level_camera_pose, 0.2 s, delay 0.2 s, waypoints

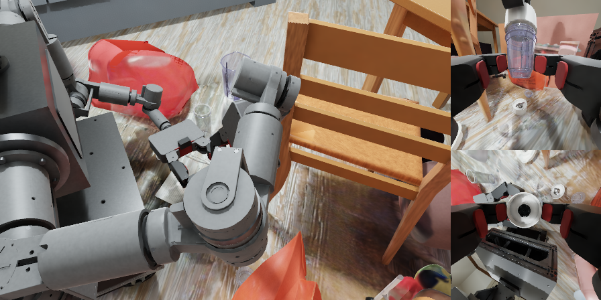R -3 787 595, -25 92 31, 37 38 -85, 59. L -43 876 626, 57 -5 -82, -82 3 -57, 39. Camera 1179, 0 76 65, 100 0 0
R499697399475592531537538415059 L489719406557495418418503443039

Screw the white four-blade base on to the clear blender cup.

R499697399475592531537538415048 L490718406557495418418502442029
